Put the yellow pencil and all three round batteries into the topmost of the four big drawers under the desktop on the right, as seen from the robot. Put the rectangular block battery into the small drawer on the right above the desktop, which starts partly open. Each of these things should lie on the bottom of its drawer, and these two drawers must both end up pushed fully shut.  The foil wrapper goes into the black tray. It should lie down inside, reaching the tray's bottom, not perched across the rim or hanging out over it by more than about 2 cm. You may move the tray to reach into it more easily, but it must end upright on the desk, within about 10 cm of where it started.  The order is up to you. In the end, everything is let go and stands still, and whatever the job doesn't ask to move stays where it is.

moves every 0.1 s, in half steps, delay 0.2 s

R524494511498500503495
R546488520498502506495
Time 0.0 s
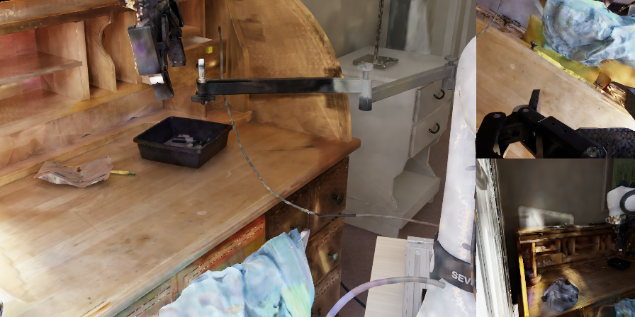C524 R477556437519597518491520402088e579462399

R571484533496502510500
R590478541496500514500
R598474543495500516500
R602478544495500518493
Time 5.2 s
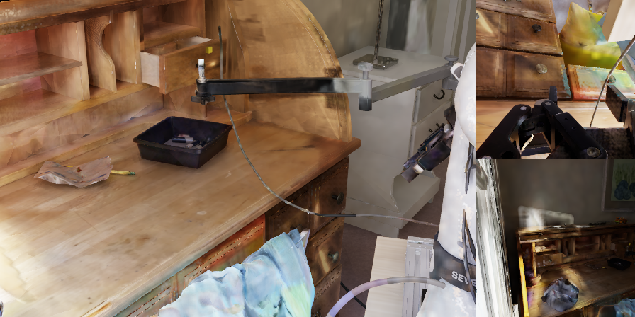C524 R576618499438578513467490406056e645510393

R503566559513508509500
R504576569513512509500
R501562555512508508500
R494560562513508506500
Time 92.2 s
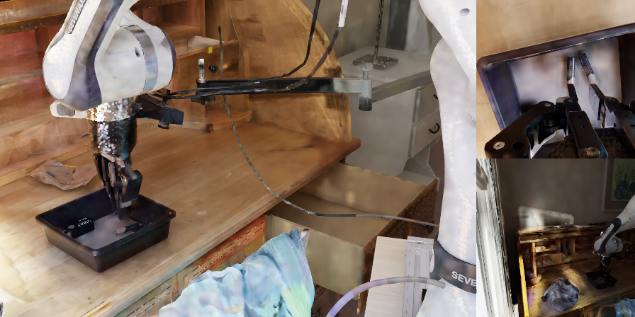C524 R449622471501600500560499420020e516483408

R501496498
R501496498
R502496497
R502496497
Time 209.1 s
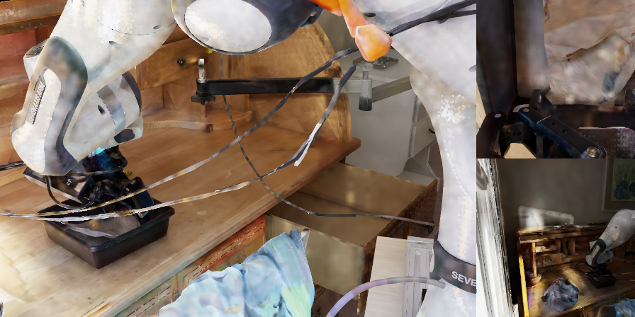C524 R451629478524594523421505561087e501504385

R485430486499498502500
R483418482499494502500
R485420486497486505500
R487428491492480509500
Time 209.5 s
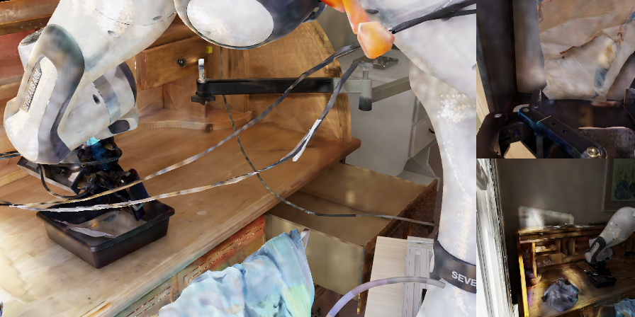C524 R448623477522595522420504560087e502502385

R488430500487472513492
R491430506482464517492
R489432510479460522483
R485432512476458527489
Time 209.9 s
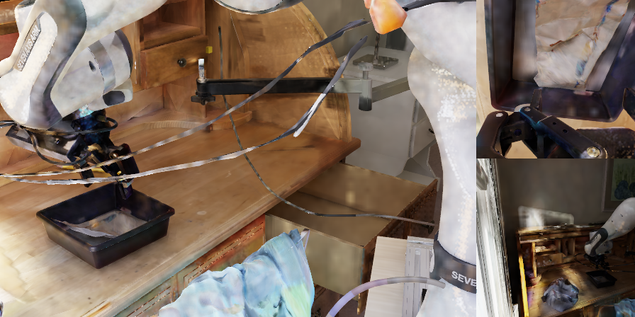C524 R443613477514597519413503550078e507495388

R481438512475456529480
R474444507473456531489
R469452508477456533481
R464458512480454532490
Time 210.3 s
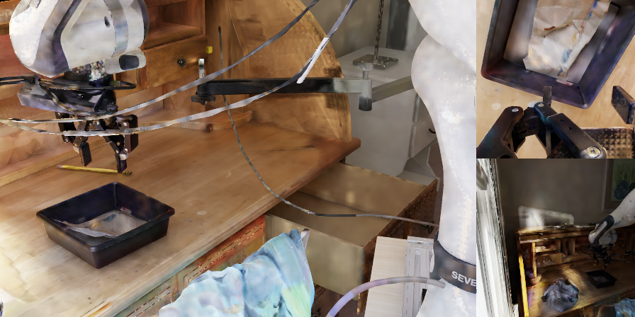C524 R441603482500600508405498530057e513486397

R459468519484454533470
R458478525488454530479
R457494530493452529481
R457506534497452527491
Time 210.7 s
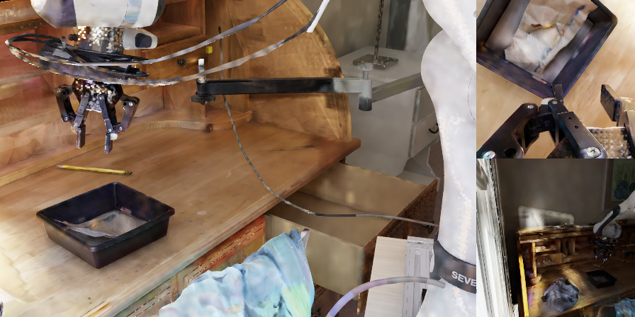C524 R435596486483598496402483508035e518481408

R455520538503452525500
R453532544506452525500
R455546552512454522500
R455560559515454521500
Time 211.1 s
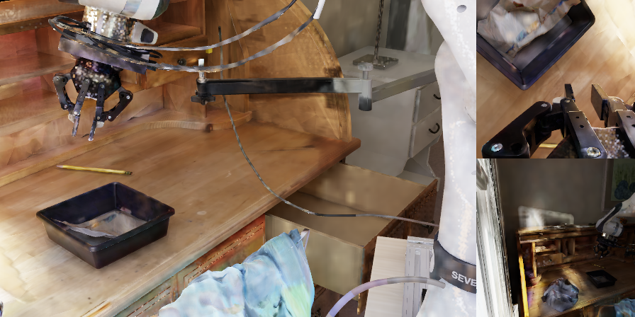C524 R429593492468594490407467484026e519482416

R460570562520454517500e461558558
R463574566523454517500e460562560
R472574570527456513500
R476572575530458512500
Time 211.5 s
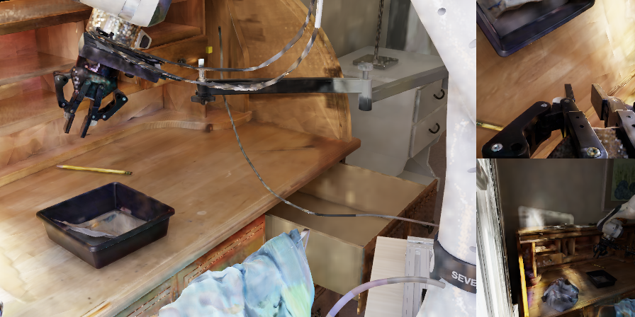C524 R424597500459590488419457459026e517486423

R485570576533458507500
R490570575536458504500
R499570573539460501500
R504568571540462500500
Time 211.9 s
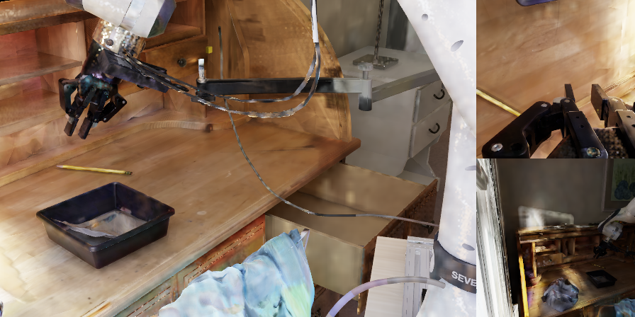C524 R422601511455589490435460435026e514492430

R513568570543462496500
R518568568544464495500
R521570568545464493500
R521570563542468494500
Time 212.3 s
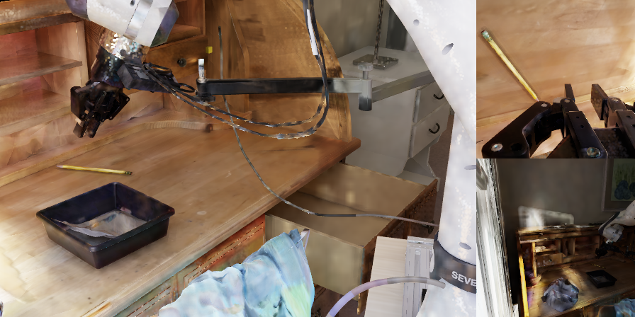C524 R424605521454589499451474417026e513496434

R515564547532476494500
R513562539527480496500
R510560533522484495500
R508560529522486495500
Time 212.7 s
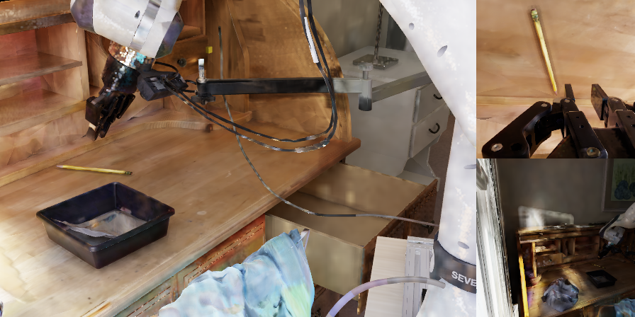C524 R427610529455589507465489407026e512499437

R507556523518490495500
R504556517515494495500
R501556513510496495500
R501556510509498496500
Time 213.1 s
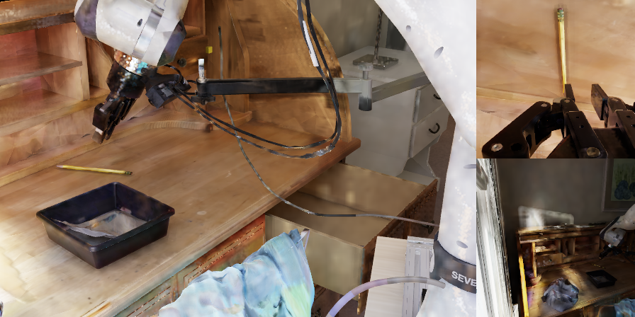C524 R428612533454588510472496404026e512501439

R502558511509500496500
R502558511509500496500
R503554507508500495500e490528515
R501548506505500496500e492526512
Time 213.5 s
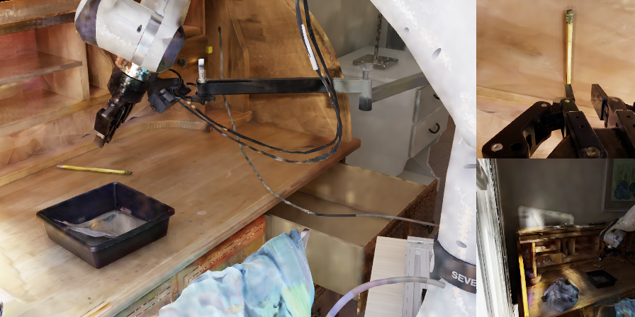C524 R428615534454588512474499404026e511502440

R502542504505502496500
R505538503506502494500
R506538502506502494500
R506540499504502493500
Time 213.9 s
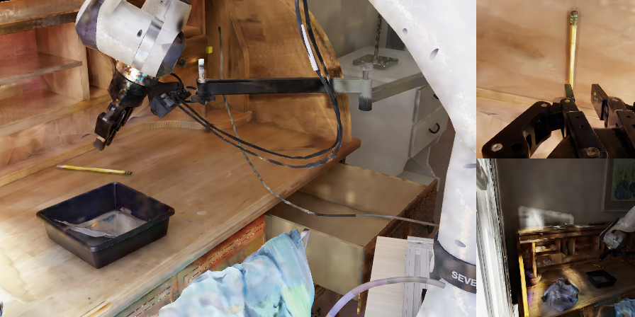C524 R428616535453588512474499403026e511503441

R506538499503500495500
R506528499
R503512502
hold
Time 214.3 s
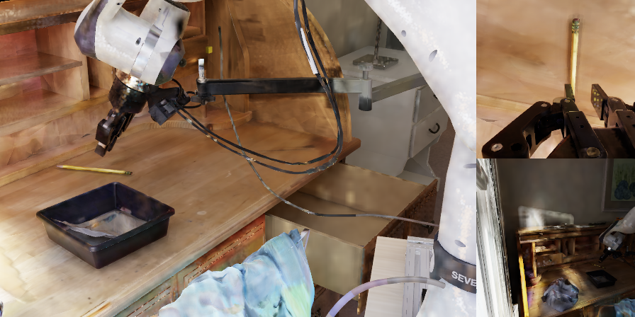C524 R428621534455588513473501404026e510505441

R499492502
R499492502
R503494499
R504498498
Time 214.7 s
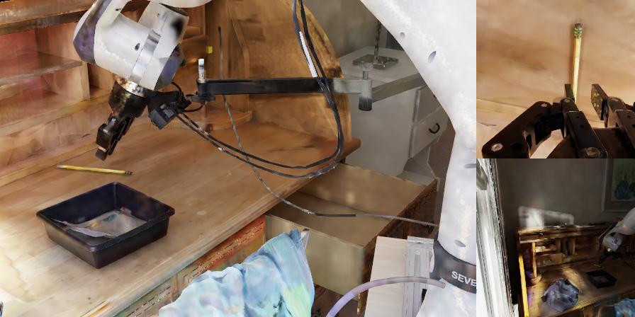C524 R428621535455588514474502404026e510506441

R504498498
R504498498
R504498498
R502498497
R502498497
R502498497
R502498497
R502498497
R502498497
R502498497
R502498497
R503498495
R503500495
R502500497
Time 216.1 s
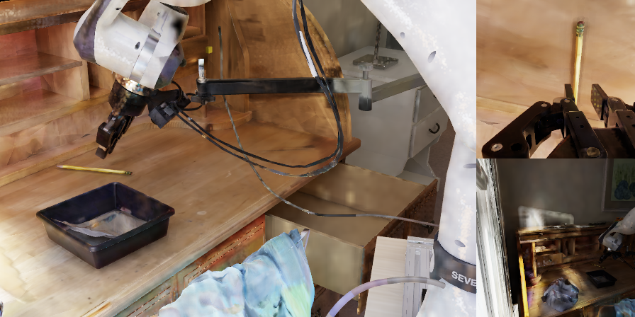C524 R428621535455588514474502404026e510506441

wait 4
R500506500
R500512500
R499516502
R496520502
R495524504
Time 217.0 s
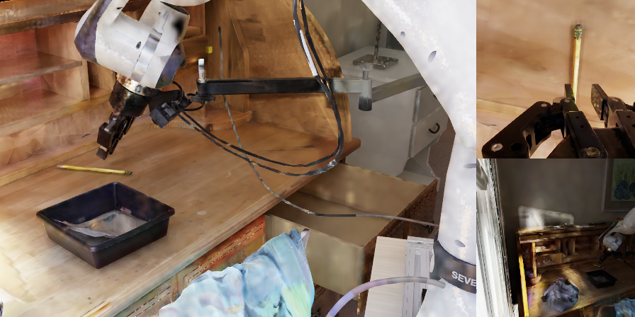C524 R429622534455589513474501404026e510506441

R494526506
R491530506
R491534506
R487534509
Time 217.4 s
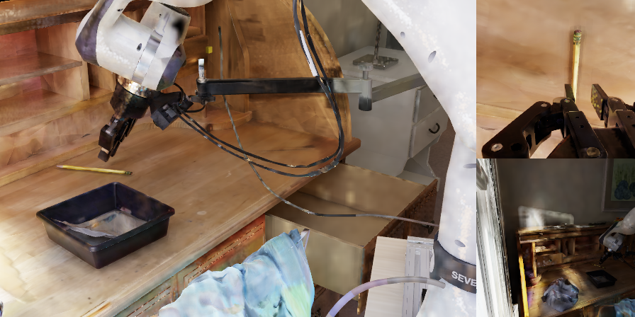C524 R430623534456589513474501404026e510506441

R486532510
R485530512
R483528515
R482526517
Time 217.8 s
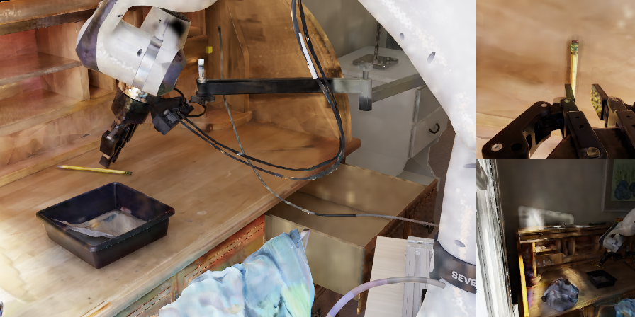C524 R430626533457589512474501403026e509507442

R481526519504502505500
R480524520504502505500
R478522519504502505500
R478520519506502506500
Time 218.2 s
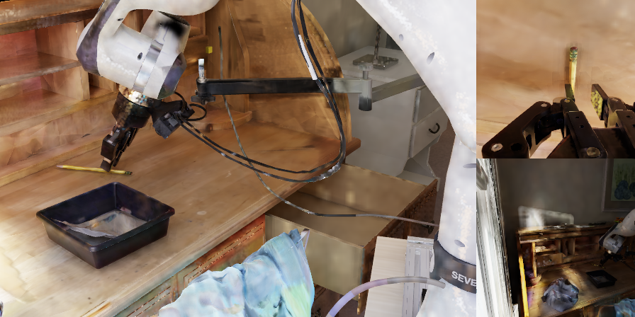C524 R431628533457590511474500403026e509508442

R478520519506502506500
R480520520506502506500
R479520522506502506500
R479520522506504506500
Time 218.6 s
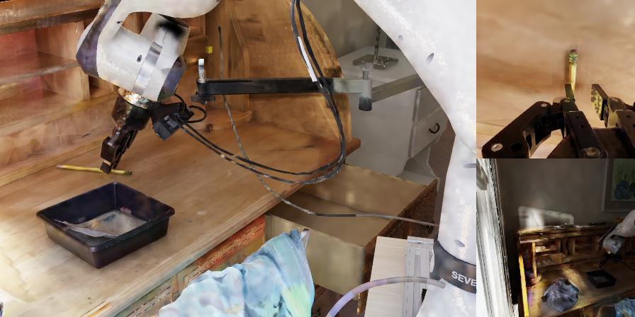C524 R431629532458590511475500403026e509508442

R479520522506504506500
R479520522506504506500
R479520522506504506500
R479518522506504506500
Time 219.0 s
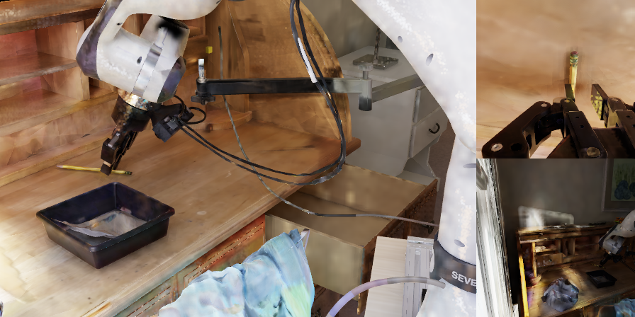C524 R431629532458590511475500403026e509509442

R479518522506504506500
R479518522506504506500
R480516520506504506500
R484516518504502505500
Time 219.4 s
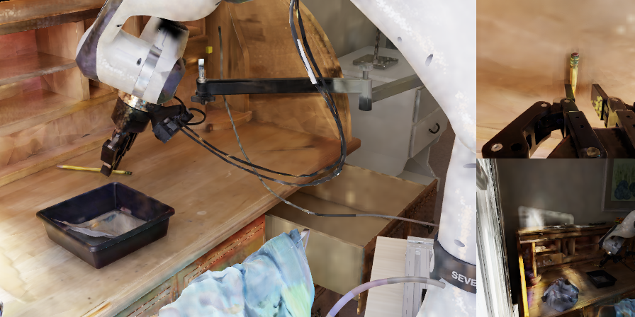C524 R430630533457590512474500403026e509510443

R489512514
R500500500500500500500
hold
R502500497
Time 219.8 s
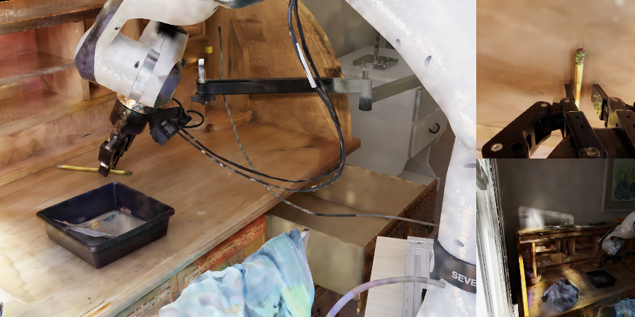C524 R429631534456589513473501404026e508511443

R502500497
R502500497
R502504497
R502504497
R502504497
R502504497
R502502497
R502504497
R502504497
R502504497
R494518498
R493518500
R493520500500500500474
R496516500500500500474
R498516499498500499476
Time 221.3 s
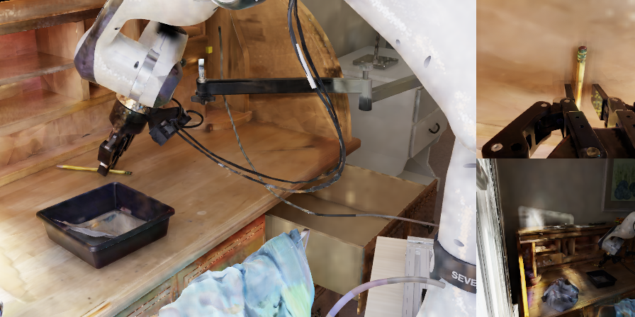C524 R428631534456589513474501404023e508512443

R502518501499500497487
R505514503499500497494
R505514503499500497494
R505514503499500497494
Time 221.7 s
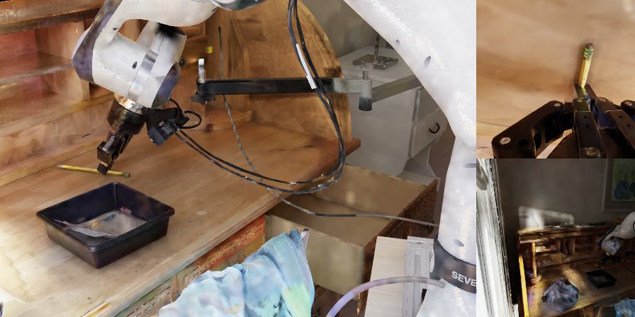C524 R427631534456589513474501404006e508511443

R505514503
R505514503
R505514503
R505514503
R505514503
R505514503
R505514503
R505514503
R500500500500500500494
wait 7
R503478499
R503454499
R508442495499502497494
R511432490500504493494
R523434472499510483494
R536440454497516475494
R548448436496522465494
R557450425496528457494
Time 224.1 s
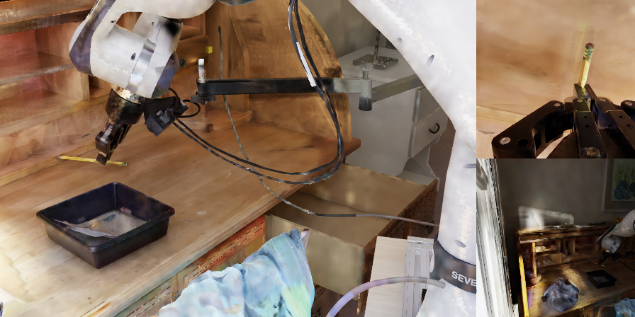C524 R428624534460590516471504404006e507508439

R564452422497532453494
R570454424498534451494
R577454423501534451494
R583456425502534449494
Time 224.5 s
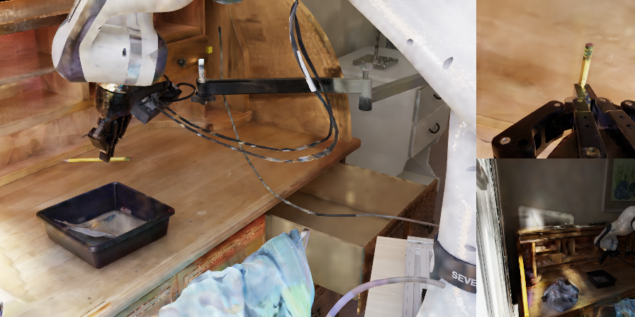C524 R432620525482596520463512408006e503504426

R589456427503534450494
R590456429505532451494
R578462448508526462494e505478444
R579464451508522465494e509476449
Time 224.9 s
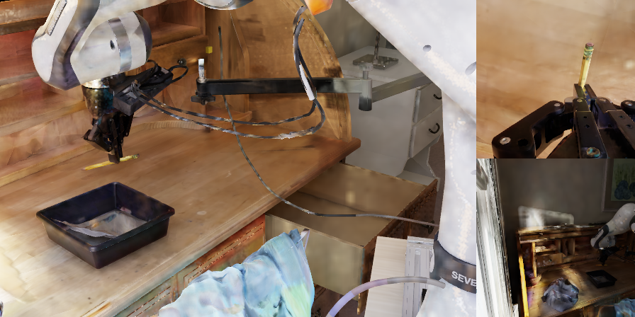C524 R442615513509598520456522413006e501502414

R584464449508520465494
R591458442506520464494
R590452436506518464494
R591450432508514465494
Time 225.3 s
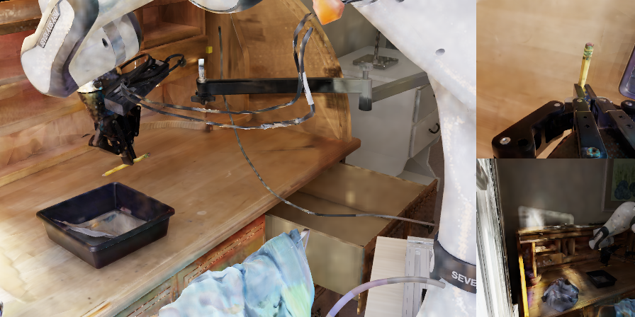C524 R452612504529593523455534417006e501501404

R592450430509514468494
R577458447506512475494
R579458446505510477494
R585456445505510477494
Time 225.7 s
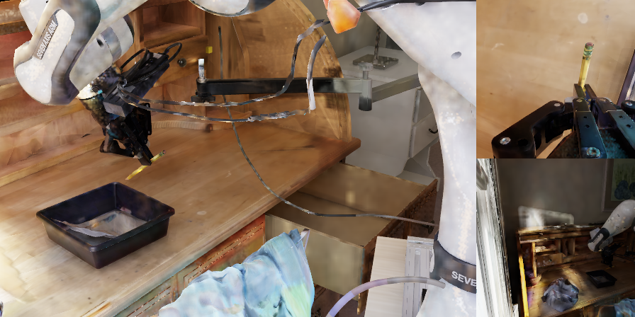C524 R460609496542587525459543419006e502500397

R596450438506510475494e544444464
R578456445506510480494e542446475
R581456443505508482494
R589456443504508479494
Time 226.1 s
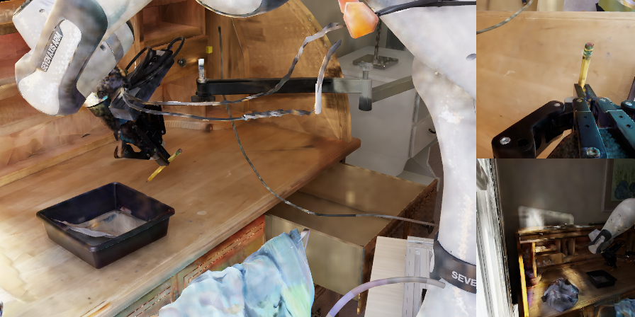C524 R469606490552581527464550421006e504498390

R600452440505508477494
R583460448505508482494
R586462450505506482494
R594462453506506480494
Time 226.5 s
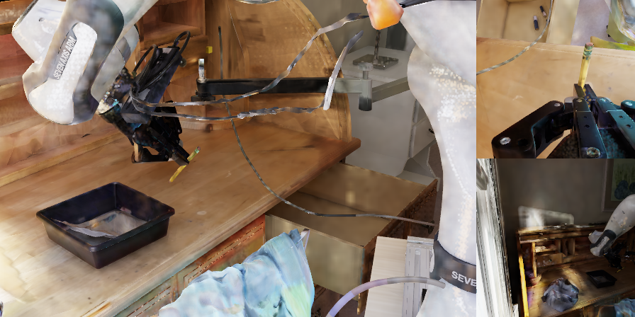C524 R478602483561574529470555422006e507494385

R606460453507506478494
R588466459506506483494
R591468461506504483494
R596468464507502481494e551450490
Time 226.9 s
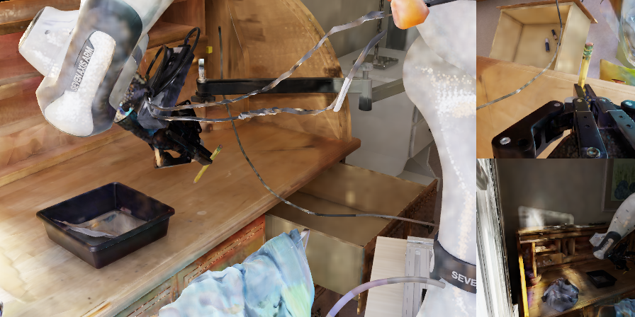C524 R489599478568566531477560423006e510492380

R610466465508502479494e556448490
R590472470507504485494
R594476472506502487494
R599480478507502485494
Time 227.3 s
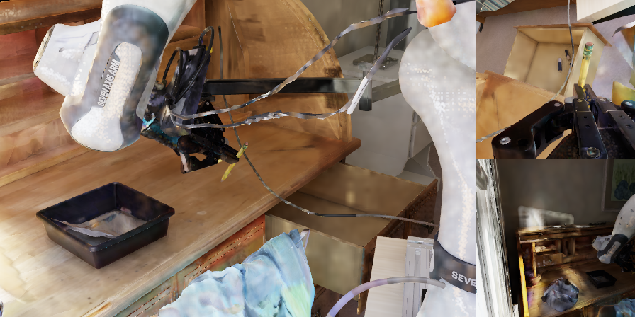C524 R502597475574557535486565425006e514490375

R611480483508500484494
R588486485508500488494
R587496494507498493494
R589502505509494494494
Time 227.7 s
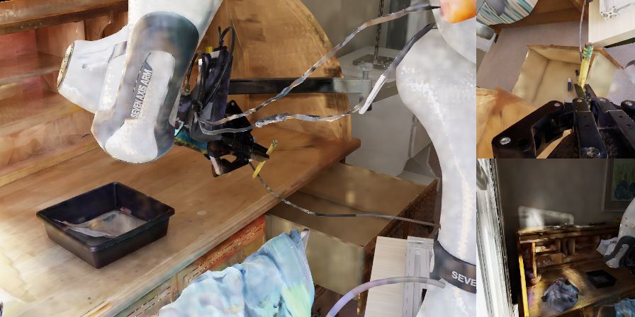C524 R513595473579549537492568427006e517489372

R601506512509492494494
R582506509508496495494e527470510
R580512515508496498494e520476513
R577518525509494501494
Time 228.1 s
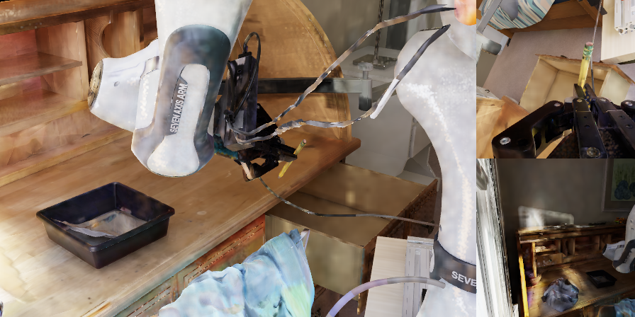C524 R524596475579544542499570429006e519488370

R586524533509492501494
R574520526508494503494
R573524535508494503494
R571528545510494504494
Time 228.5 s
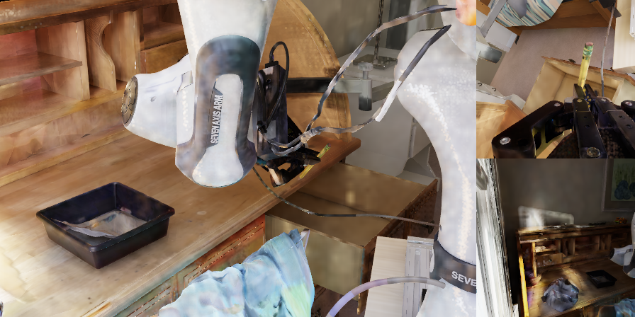C524 R534599479578542547503572430006e519489370

R576532556511492505494
R564526545510494504494
R565530546510494504494
R562534549511494505494
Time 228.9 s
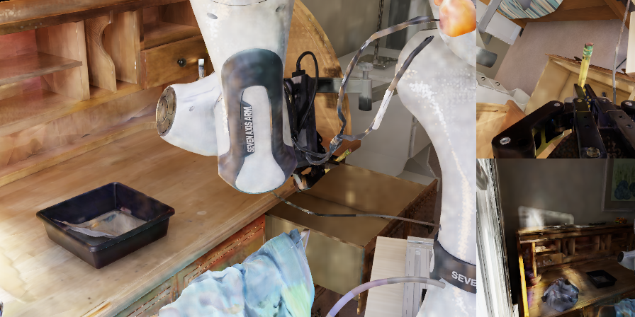C524 R543604486574543551505573432006e515492371

R566540556512494508494
R558532546511496505494e454542535
R560532550510496506494
R558536554511496509494
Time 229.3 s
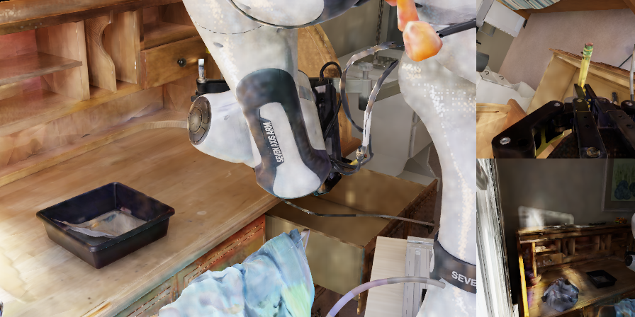C524 R551609494570543557506576435006e507499375

R562542559510498511494
R554532546509500508494
R555532552511500509494
R552534557512500510494
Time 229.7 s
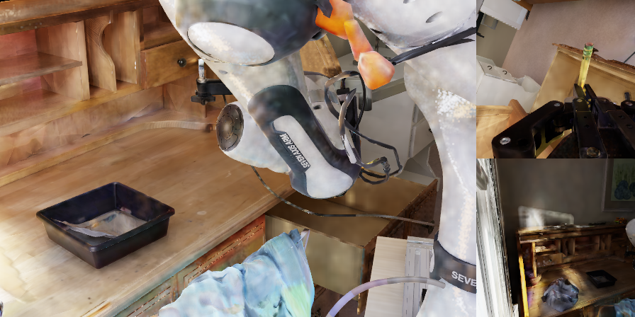C524 R557614501567545559504577437006e501508380

R552540567513500513494
R544534554511502509494
R546534562511502512494
R544538566514504516494
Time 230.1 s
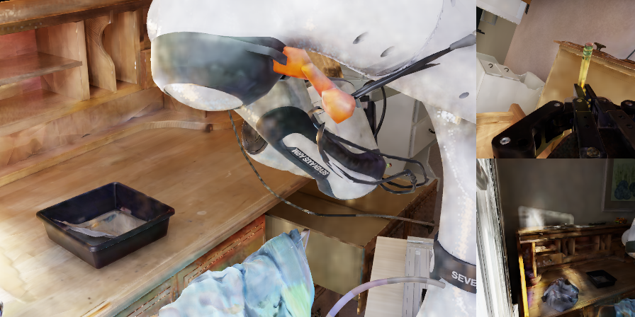C524 R564620510564546562501580440006e493521389

R545542574514506519494
R539534558512506515494
R537538564513508520494
R533540568514510526494
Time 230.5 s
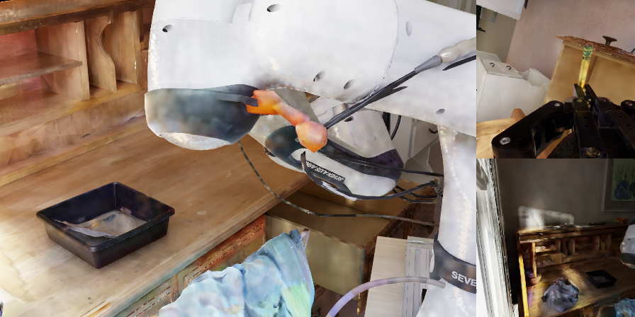C524 R569624518561547563496582443006e490532398

R531542570516512527494
R531550574517518532494
R527556577517522540494
R514560568519526545494
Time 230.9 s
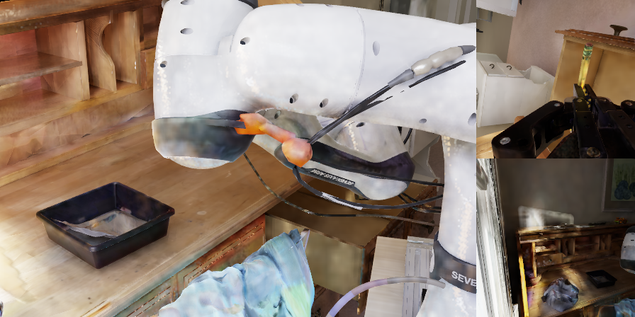C524 R574630527559550564485584448006e490541411

R505560560520528551494
R489558543519532552494
R477556528516534553494
R468560513511536554494
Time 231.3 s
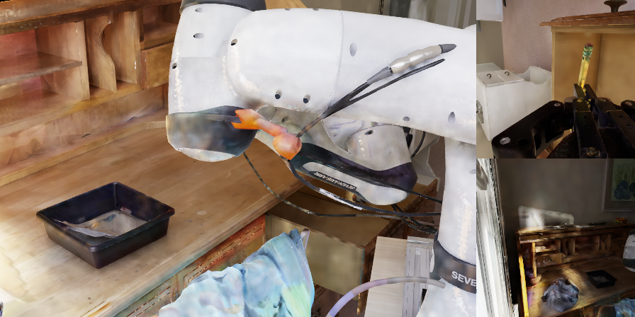C524 R576639536555556562463583458006e493544425

R463562502507538556494
R462570492500538559494
R464570489495536556494
R472550492494528546494
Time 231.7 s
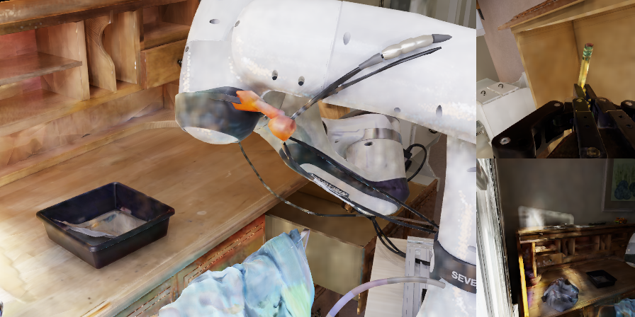C524 R573650537550565557441574468006e497542435

R475540491493524541494
R478530490492520535494
R478530486492518531494
R478524486490514527494
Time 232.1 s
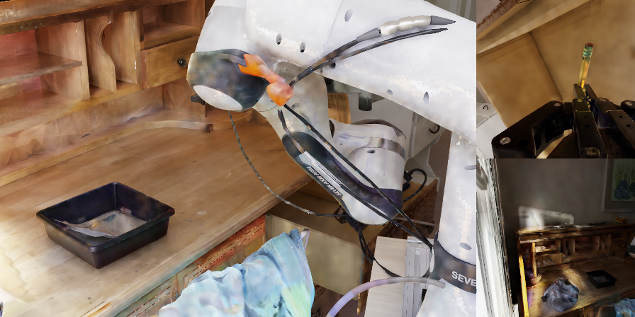C524 R571659536543575550426561472006e503537446

R480516490492512523494e547446549
R482510491493510519494
R484506492494508517494
R485504493493506515494
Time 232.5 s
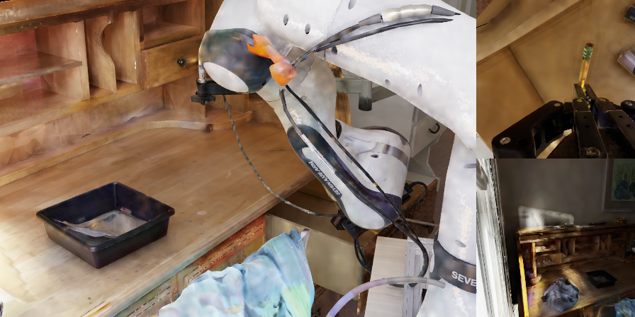C524 R570665534538580546419553474006e507534452

R485504493493506515494
R487504494491504513494
R488498497492504512494
R489492498494502510494
